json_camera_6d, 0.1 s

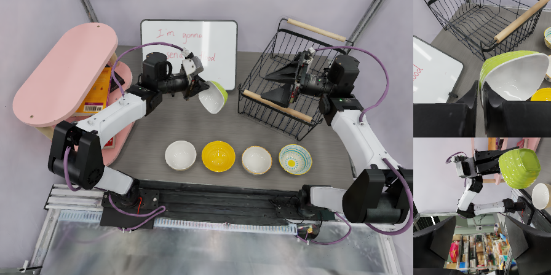R 176 -150 686, -94 -28 21, 7 45 89, 78. L -2 -178 809, 91 -21 35, 32 90 -30, 4. Camera 887, 0 -46 -89
{"right": {"position": [0.176, -0.150, 0.686], "rotation": [0.342, -0.850, 0.400, 0.072, 0.448, 0.891], "gripper": 0.078}, "left": {"position": [-0.002, -0.178, 0.809], "rotation": [0.258, -0.383, -0.887, 0.322, 0.900, -0.295], "gripper": 0.004}}

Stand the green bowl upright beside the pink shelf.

{"right": {"position": [0.176, -0.149, 0.686], "rotation": [0.341, -0.850, 0.401, 0.073, 0.449, 0.891], "gripper": 0.078}, "left": {"position": [-0.038, -0.173, 0.816], "rotation": [0.406, -0.381, -0.831, 0.344, 0.906, -0.248], "gripper": 0.000}}
